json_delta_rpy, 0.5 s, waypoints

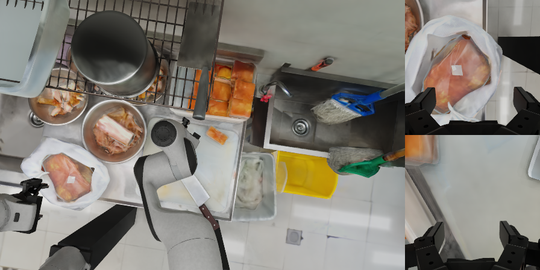R 604 -78 131, 5 -3 -100, -91 42 -6, 62. L 323 297 309, -4 -1 -100, -100 0 4, 85. Camera 562 -169 1118, 6 0 -100, 16 -99 1

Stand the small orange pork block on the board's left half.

{"right": {"position": {"x": 22.6, "y": -142.8, "z": 9.3}, "rotation": {"roll": 1.5, "pitch": -0.8, "yaw": 0.7}, "grip": 0.72}}
